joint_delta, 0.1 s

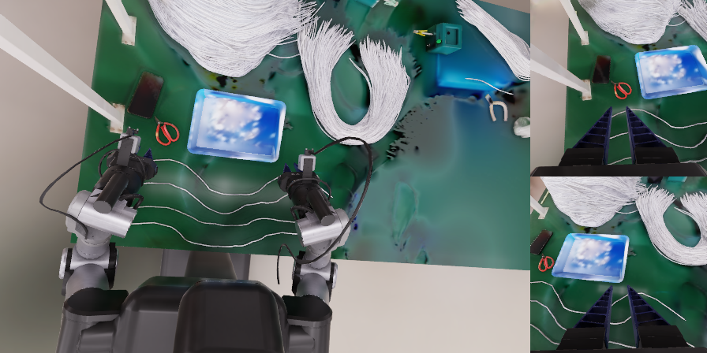R joints -18 -23 -6 -141 -28 108 -74, 387 -225 215, 62 13 -77, 14 -99 -6, 29. L joints -15 21 3 -144 21 108 76, 382 217 214, 64 -9 -77, -14 -99 0, 27. Camera 298 32 1126, 5 -19 -98, 10 -98 20

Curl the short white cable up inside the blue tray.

R477374535500398510625493 L460644435490607514342495
